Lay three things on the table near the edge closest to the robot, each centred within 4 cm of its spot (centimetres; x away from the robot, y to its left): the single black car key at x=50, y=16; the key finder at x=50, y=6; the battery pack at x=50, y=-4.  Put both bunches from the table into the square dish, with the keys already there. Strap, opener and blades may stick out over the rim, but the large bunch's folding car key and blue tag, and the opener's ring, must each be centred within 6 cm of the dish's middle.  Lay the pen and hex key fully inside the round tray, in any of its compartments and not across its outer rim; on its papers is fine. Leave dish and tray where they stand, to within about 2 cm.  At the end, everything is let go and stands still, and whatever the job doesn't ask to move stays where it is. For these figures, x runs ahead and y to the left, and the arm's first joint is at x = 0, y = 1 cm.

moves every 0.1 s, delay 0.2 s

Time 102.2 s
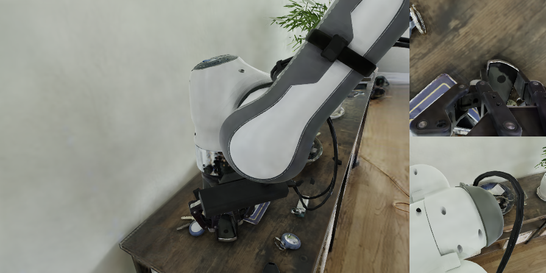C526 R502604348500600500403500475037e587465313

hold
R496495495
R492490491
R489477490
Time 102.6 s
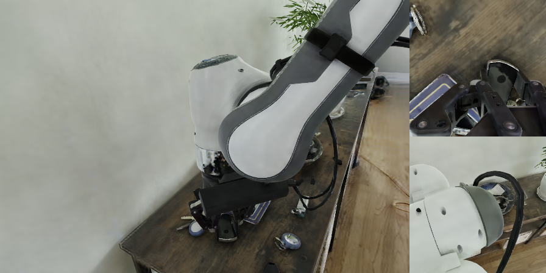C526 R502604348500600500403500474037e587465313

R486464491
R489450496
R493441501
R499438504
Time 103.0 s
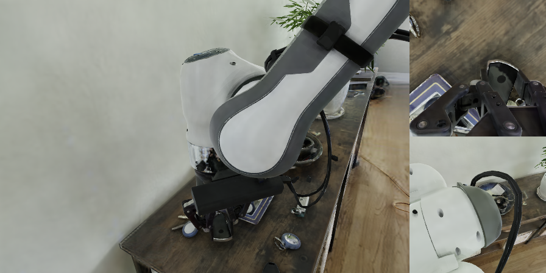C526 R498598346500600499404500472037e588463311

R504439506
R507440507
R509440509
R510444510
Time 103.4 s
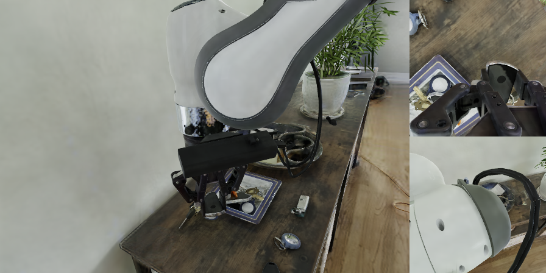C526 R497583347500600499404500473036e592458309

R510448510
R508465508
R506480505
R505492503
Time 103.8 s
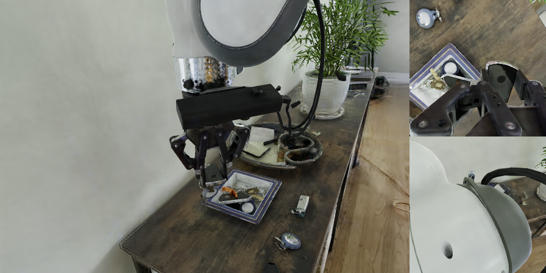C526 R498567349500600499404500473035e598452306

R504497503
R503498503
R503498502
R503498501
